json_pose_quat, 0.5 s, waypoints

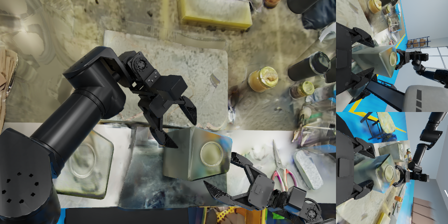R 294 -123 206, 51 76 -41, 83 -56 0, 77. L 384 -60 208, -62 -65 -44, -73 69 0, 77. Camera 321 201 894, 18 -29 -94, -7 -96 29
{"right": {"position": [0.294, -0.123, 0.206], "rotation": [0.256, -0.742, -0.391, -0.480], "gripper": 0.077}, "left": {"position": [0.384, -0.060, 0.208], "rotation": [0.487, 0.335, -0.779, 0.210], "gripper": 0.077}}

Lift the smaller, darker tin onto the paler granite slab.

{"right": {"position": [0.299, -0.121, 0.206], "rotation": [0.255, -0.741, -0.392, -0.481], "gripper": 0.065}, "left": {"position": [0.384, -0.060, 0.206], "rotation": [0.486, 0.333, -0.780, 0.209], "gripper": 0.065}}
